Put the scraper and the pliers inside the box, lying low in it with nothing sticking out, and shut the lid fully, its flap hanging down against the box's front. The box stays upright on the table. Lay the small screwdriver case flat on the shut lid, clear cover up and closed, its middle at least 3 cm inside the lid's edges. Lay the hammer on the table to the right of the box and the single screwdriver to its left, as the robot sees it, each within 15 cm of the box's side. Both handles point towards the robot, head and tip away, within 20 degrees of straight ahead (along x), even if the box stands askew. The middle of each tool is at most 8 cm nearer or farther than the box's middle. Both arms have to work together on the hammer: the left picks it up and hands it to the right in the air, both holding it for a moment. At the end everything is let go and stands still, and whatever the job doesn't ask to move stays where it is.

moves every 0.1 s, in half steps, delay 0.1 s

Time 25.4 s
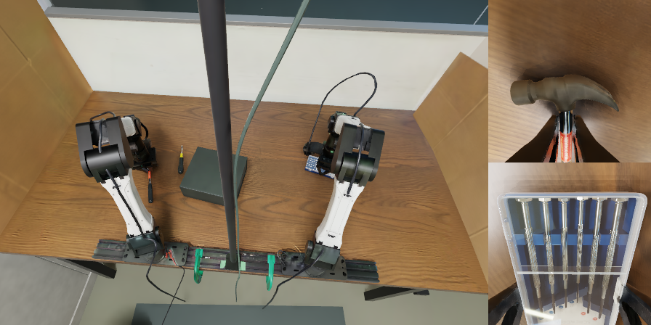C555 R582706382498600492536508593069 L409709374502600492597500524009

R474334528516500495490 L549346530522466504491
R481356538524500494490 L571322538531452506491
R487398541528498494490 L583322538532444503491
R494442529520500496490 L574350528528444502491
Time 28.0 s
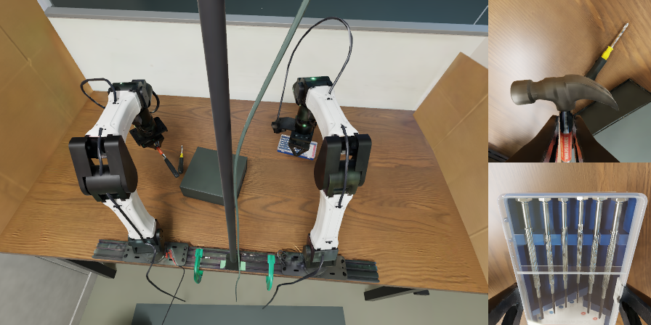C555 R539666379501600499529501596069 L427672379500600507580496560009

R352480478502516502490
R350498478500516500490
R350518478496518500490
R352548480492518497490
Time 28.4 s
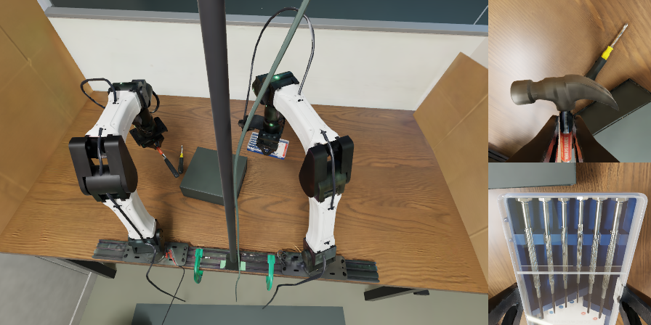C555 R516660375498600505529496596069 L427672379500600507580496559009

R354568480488518495490
R354574480490516495490
R356574479492516495490
R372586482492516495490
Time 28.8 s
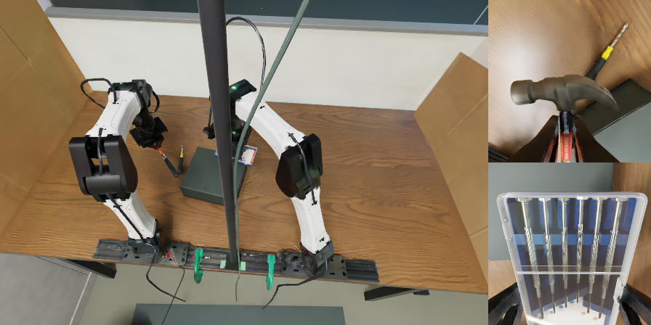C555 R489667371498600503530498595069 L427672379500600507580495559009

R388600485494516494490
R437606493491514493490
R474602502494512494490
R502576502493510493490
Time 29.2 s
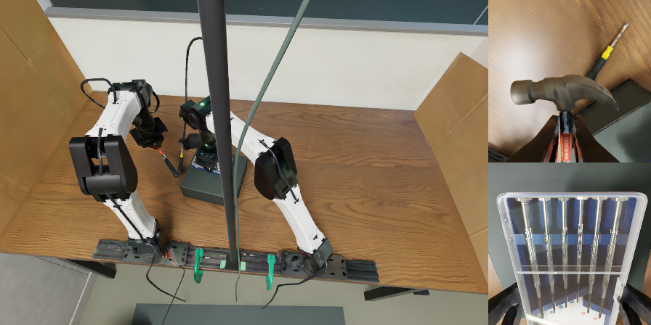C555 R473678369496600503532498595069 L427672379500600507580495559009

R516558495491508489490
R512538499493506493490
R512534501493506493490
R512534501493506493490
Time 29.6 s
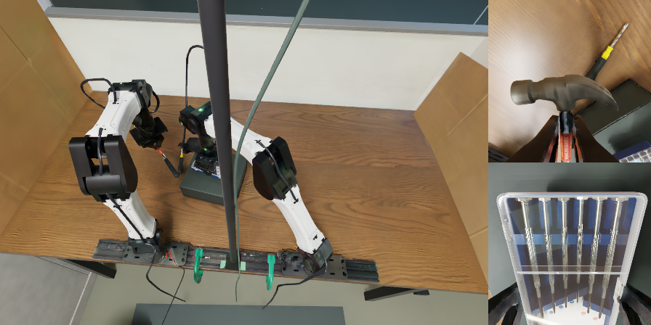C555 R474681368498600502533499594069 L427672379500600507580495559009

R512534501493506493490
R510534499493504493490
R508530501496504494490
R506524504498502496490
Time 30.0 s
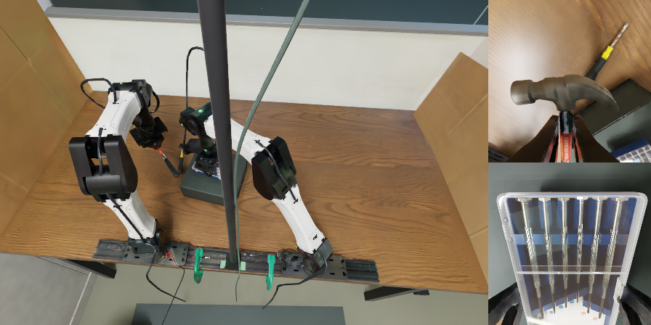C555 R475684368500600500535500594069 L427672379500600507580496559009

R506512504
R504502504
hold
hold
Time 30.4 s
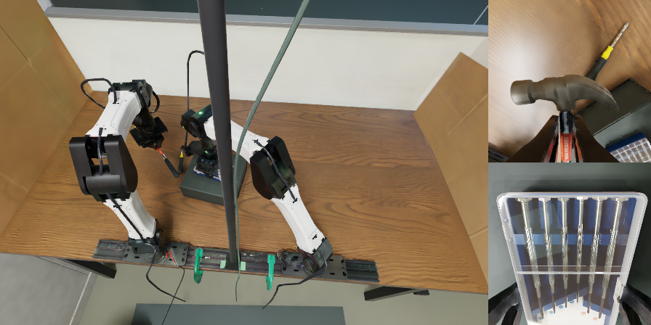C555 R475686368501600499535500594069 L427672379500600507580496559009

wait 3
R500498500500500500522
R500496500500500500522
R500468500500500500519
R500438500
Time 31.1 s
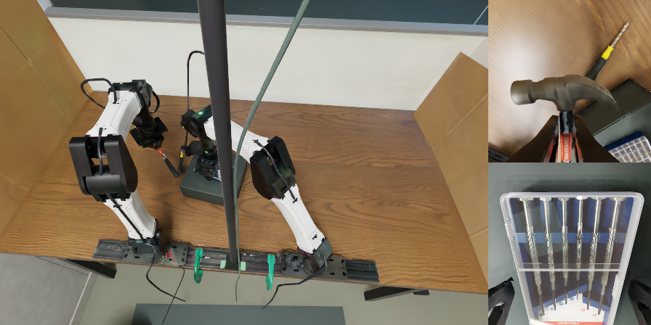C555 R476685368502600498535501594090 L427672379500600507580496559009

R504404506514498521500
R513392507527496542500
R538392493536492555500 L532494499504480498491
R551384482544488569500 L564488497508462495491
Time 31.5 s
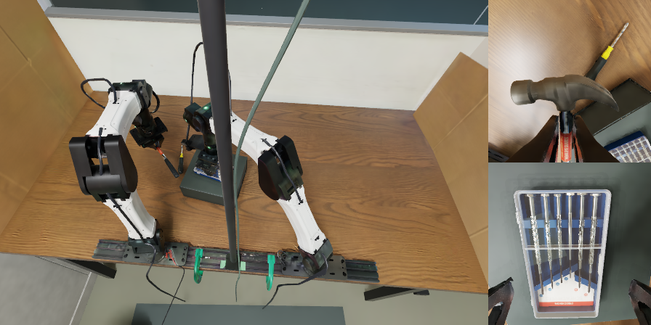C555 R479673370481597515537493593090 L430672379501600507579495561009

R554398474544484571500 L612478493513434491491
R555424466541480567500 L638468489517410489491
R543450464532480554500 L627466488519406486491
R531462461526480544500 L601472488517406487491
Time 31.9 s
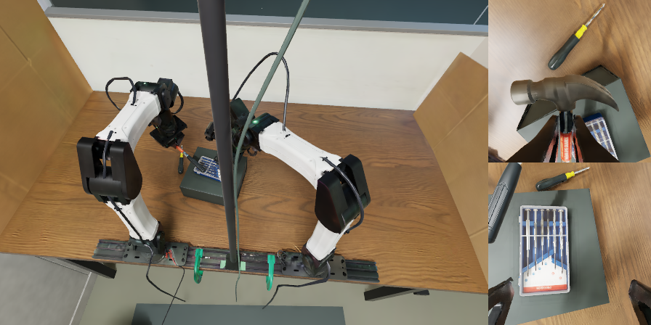C555 R489662369451579536538482591090 L451668378503599512561489579009

R510472469514484529500 L550482496513428491491
R500480474505486516500 L512486501510450495491
R493482483503490510500 L494486502510470499491
R495482488503492508500 L490486503508482501491
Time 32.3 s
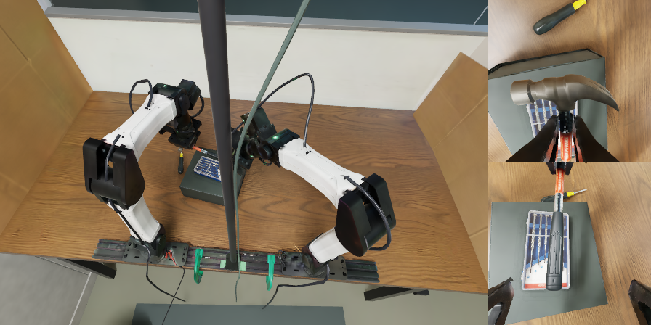C555 R491661366442572538536481591090 L459668378503599514537486592009

R497482490502494506500 L490486503508490501491
R497480490502494506500 L492486503508492501491
R497482492502496504500 L494488500508496501491
R500488494 L496492498
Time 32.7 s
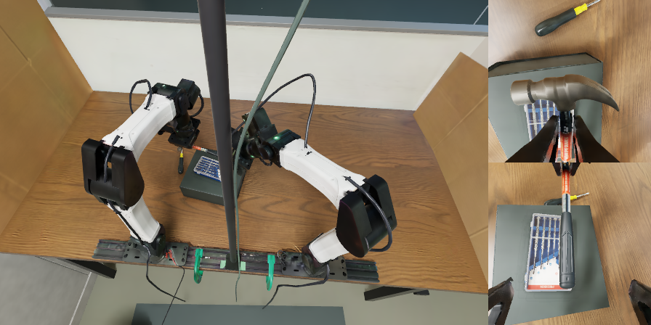C555 R490659366439570537534481592090 L458666379502598518533483593009

R500494496 L496500498
L498508496
L500508496
L500508496
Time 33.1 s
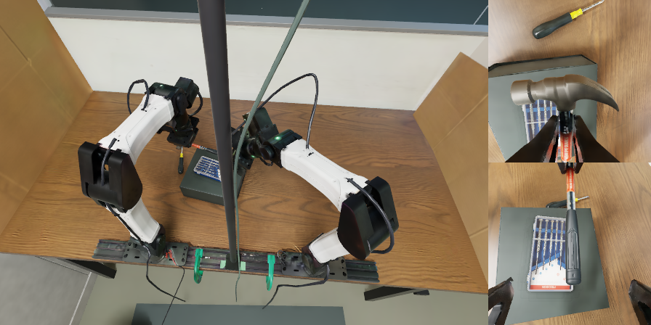C555 R490659365439570537534481592090 L458665379501598519533481593009

L500506498
L500506498
L500504498
hold
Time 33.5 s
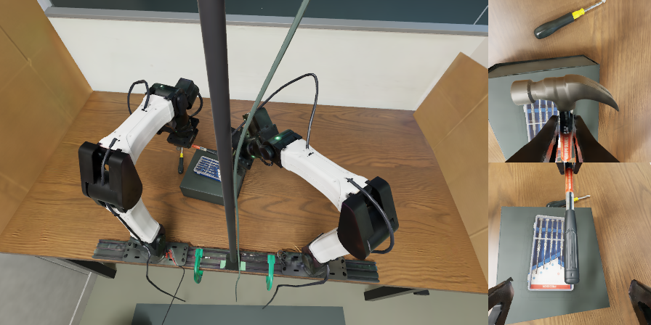C555 R490659365439570537534481592090 L457666378501598519533482593009

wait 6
R500498502
R500498502
hold
R487514507502500502460
R473530512502500502460
R465548517500500500473
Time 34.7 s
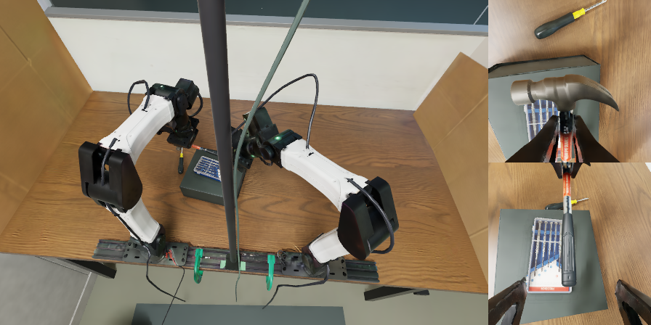C555 R489656367437566540535478591051 L457666378501598519533482593009

R465576511492502495491
R471590510487504491500
R475588510487504491500
R486570505487504493500
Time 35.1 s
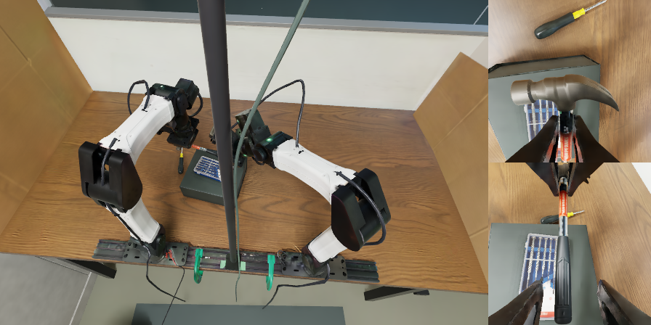C555 R482662370436565540534477591043 L457666378501598519533482593009

R496558498487504493500
R500548494489504493500
R500546494489504493500
R500546494491502493500
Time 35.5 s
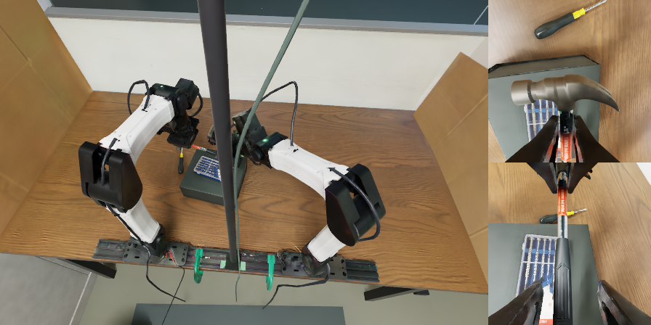C555 R482663370436566540534478591043 L457666378501598519533482593009

R502546496491502493500
R502542496492502495500
R502526496494502496500
R500510498
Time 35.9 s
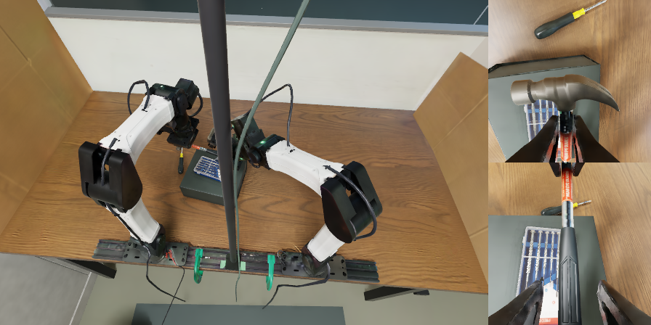C555 R482668370439569538535480592043 L457666378501598519533482593009

hold
hold
hold
R500500500500500500460
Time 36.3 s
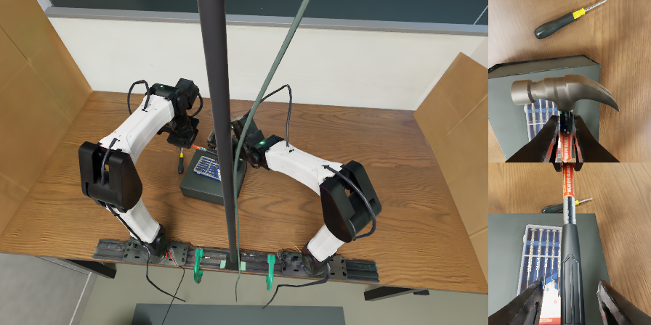C555 R482668370439569538535481592031 L457666378501598519533482593009

R500500500500500500460
R500500500500500500482
R500500500500500500485
R500500500500500500485
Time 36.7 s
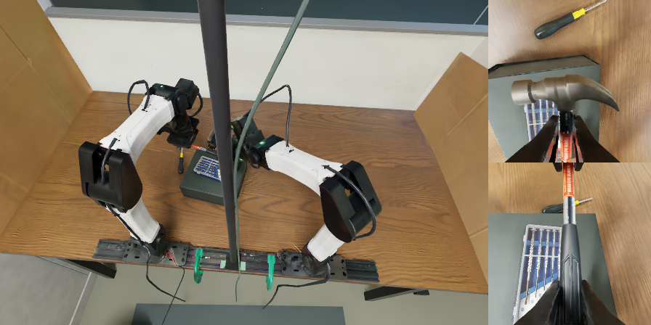C555 R482668370439569538535481592016 L457666378501598519533482593009

R500500500500500500485
hold
R500498500
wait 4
L500500500500500498537
L500500500500500498537
L505468492500500500524
R498496500 L511434483
R506460496492518499490 L492386501504518504500
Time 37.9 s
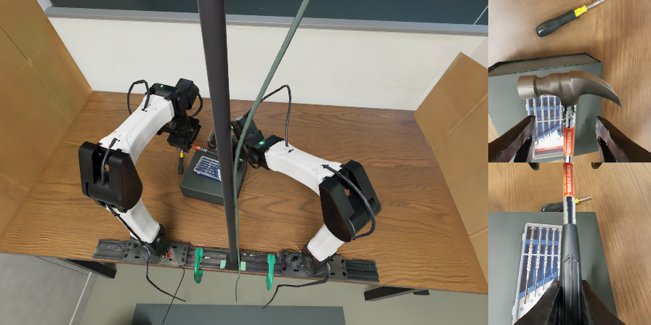C555 R483670369441572537535482592016 L458661375501599515534486593044

R513426493484536497490 L474356528512536503500
R543382487484562499490 L448398550513562509500
R569346486493582507490 L427448562511582515500
R592380477499598510490 L428534552491596519500
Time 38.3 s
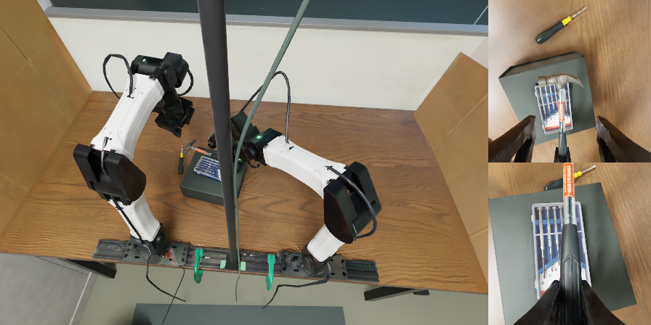C555 R491662361459583537558493581016 L450647382502598519557483580044

R597418478507608511490 L435588541479602520500
R597494480507614511490 L446624530473600516500
R602562476505616510490 L452642524471596512500
R599606480509614509490 L459626517477584508500
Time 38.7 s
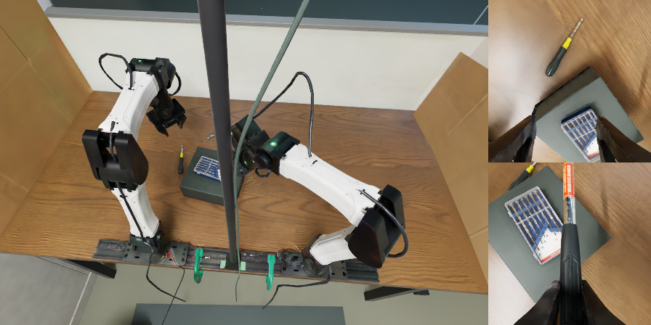C555 R502662354477583551587494548016 L442664386500600506585496552044

R591612485519612513490 L463606513482572505500
R580610492527598514490 L474560506490548503500
R572612496531586514490 L484524501496528500500
R555614506527562510490 L490504501500514500500
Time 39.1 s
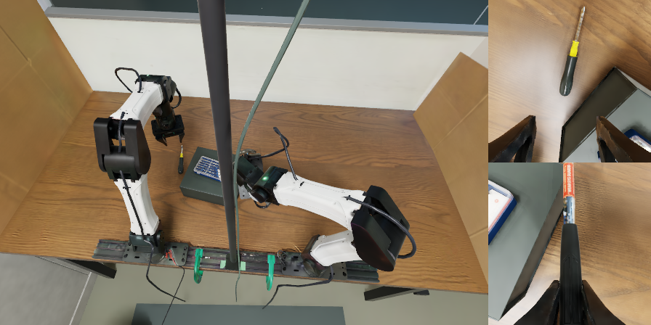C555 R512688349501578562600499500016 L438678388500600498597501526044

R541626509518540503490 L490502503502508500500
R534606503510522495490 L490502501
R528580502507512491490 L490500501
R519532507510508495490 L492498501
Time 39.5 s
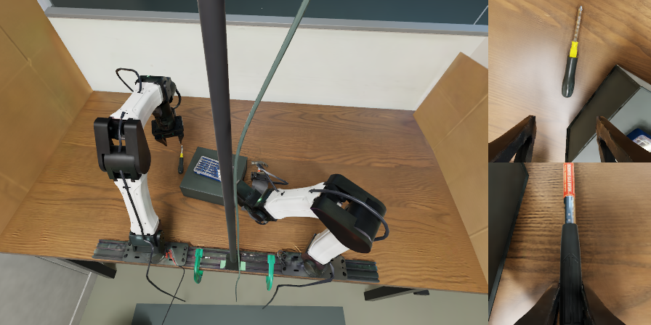C555 R515707349506577563599501489016 L437678388500600498597501523044

R515504509510506495490 L496496500
R513490511510506495490
R513490511510506495490
R511490511509504493490
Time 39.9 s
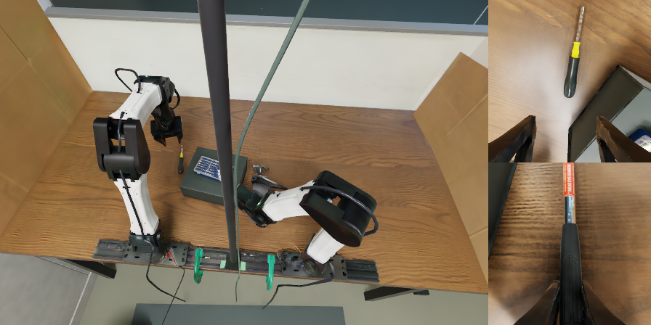C555 R515708349507577564599501488016 L437678388500600498597501523044

R513490509509504493490
R511492509508504495490
R506494506506502498490
R502496504
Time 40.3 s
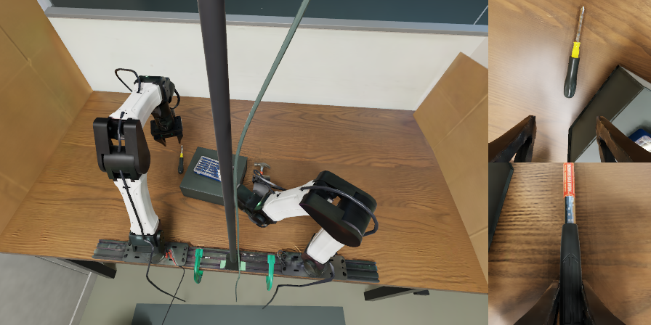C555 R516707350509575566599500486016 L437678388500600498597501523044

hold
hold
hold
hold
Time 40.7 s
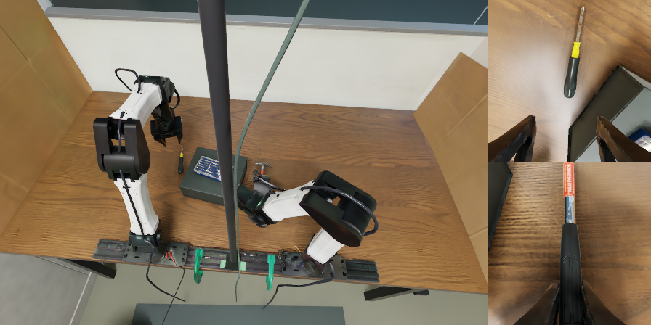C555 R517707350510574566599499486016 L437678388500600498597501523044

hold
R498500500498500500540 L500524504490504499500
R498500500498500500540 L501552508480510498500
R497476490498500500533 L503598514465516495500
R496454480498500500507 L506632520455522494500
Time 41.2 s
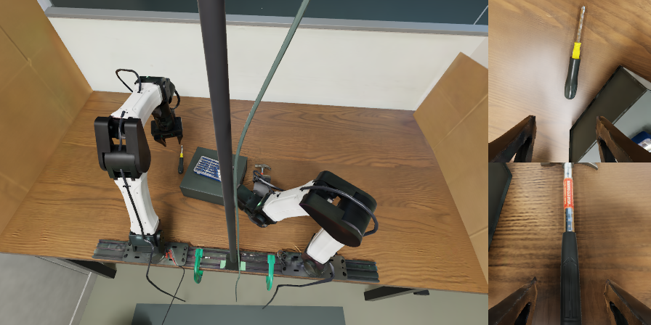C555 R519707348513575564599494486058 L436686389500599489598502519044

R491420465502500506500 L505634510461520493500
R487394457507502513500 L506620506473516492500
R496392444507504517500 L504586504488510495500
R501400438507506517500 L504572498492508497500
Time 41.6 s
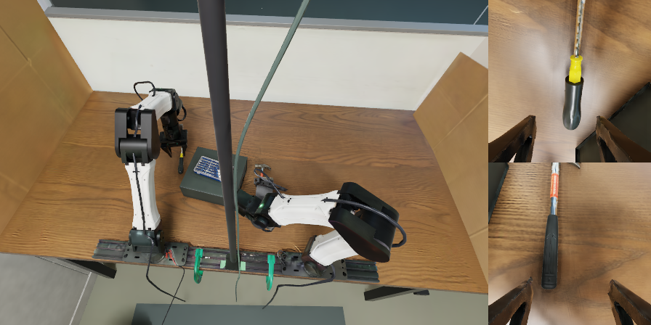C555 R522693337514575564599490490059 L437702391502597478599501512044

R502416446505508518500 L503554488490504499500
R499430456506510520500 L503542484488504499500
R492454477506512520500 L503534488488502499500
R487472491503510518500 L501530490490502499500
